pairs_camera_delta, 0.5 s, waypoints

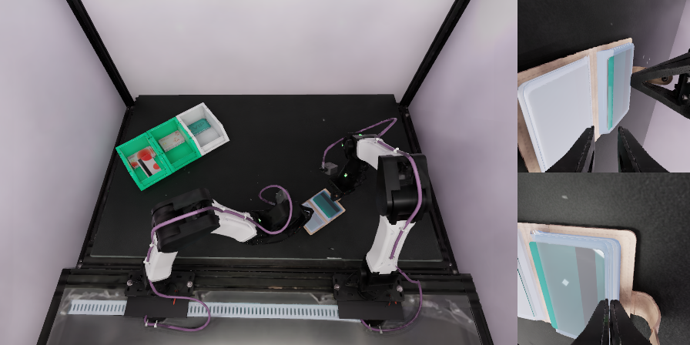R 255 84 1028, -25 66 71, 79 -28 54, 0. L 160 131 979, 71 -14 69, 44 -69 -58, 15. Camera 956, -2 -51 -86

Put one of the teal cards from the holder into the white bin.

R: position x=-7 y=+5 z=+3 rotation rx=+0.0 ry=-0.8 rz=-1.3 | L: position x=+16 y=-4 z=+11 rotation rx=+0.7 ry=+1.5 rz=-0.9 grip=+1
